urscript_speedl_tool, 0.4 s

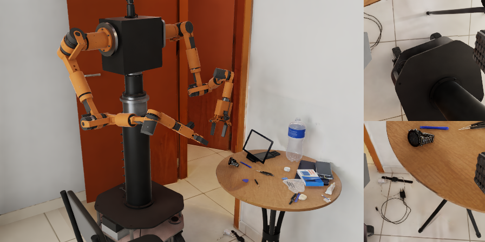R 93 700 1648, 65 59 48, 59 0 -81, 73. L 191 771 1885, -21 94 -28, -80 -33 -50, 72. Base. Camera 898, 0 34 94, 100 0 0

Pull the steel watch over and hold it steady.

speedl(in_tool([0.000, 0.000, 0.000, 0.00, 0.00, 0.00]), a=5) # right
rq_move(0) # right
speedl(in_tool([0.000, 0.000, 0.000, 0.00, 0.00, 0.00]), a=5) # left
rq_move(3) # left
set_base([0.046, 0.017, -0.035])
